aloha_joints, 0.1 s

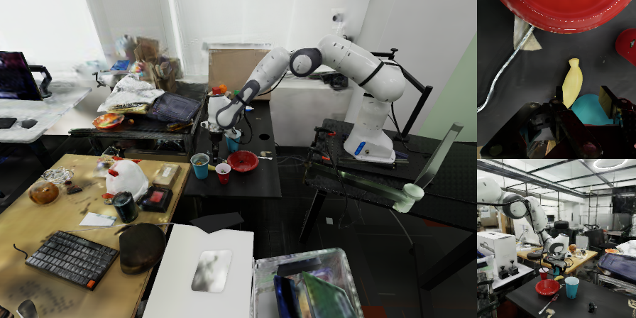R joints 1 68 12 -77 4 145 -25, 689 171 76, -2 24 -97, -43 87 23, 43. Camera 201 1063 926, 28 -71 -64, -93 -37 0
[0.014, 1.195, 0.212, -1.336, 0.076, 2.534, -0.432, 0.51]

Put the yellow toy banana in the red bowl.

[0.020, 1.218, 0.211, -1.324, 0.079, 2.559, -0.428, 0.52]
